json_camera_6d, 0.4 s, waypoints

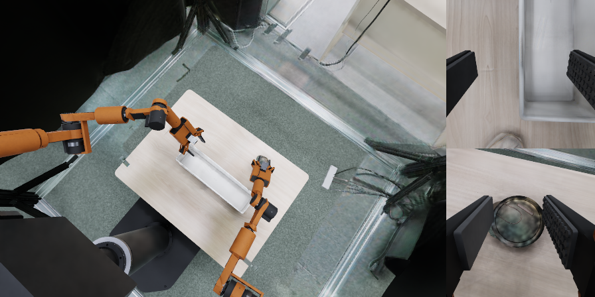R 204 59 1187, 25 -42 87, 93 37 -9, 42. L -114 -1 1086, 32 46 83, -61 77 -19, 71. Camera 1202, 0 -24 -97
{"right": {"position": [0.204, 0.059, 1.187], "rotation": [0.279, -0.830, -0.483, 0.926, 0.365, -0.093], "gripper": 0.042}, "left": {"position": [-0.114, -0.001, 1.086], "rotation": [0.722, 0.450, -0.526, -0.614, 0.767, -0.188], "gripper": 0.071}}

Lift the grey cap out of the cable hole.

{"right": {"position": [0.212, 0.067, 1.185], "rotation": [0.288, -0.822, -0.491, 0.923, 0.374, -0.085], "gripper": 0.039}, "left": {"position": [-0.113, -0.001, 1.085], "rotation": [0.725, 0.438, -0.532, -0.608, 0.769, -0.196], "gripper": 0.072}}
